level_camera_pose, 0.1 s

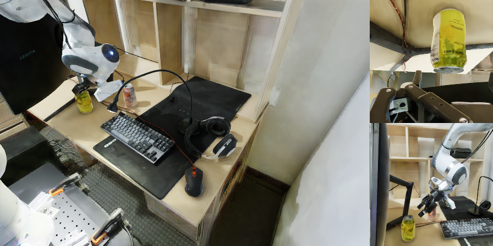R -478 482 813, -63 67 40, -53 1 -85, 88. Camera 628, 0 65 76, 100 0 0
R381620453437567540447501415088

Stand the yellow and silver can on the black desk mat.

R373629459434567534454500411088
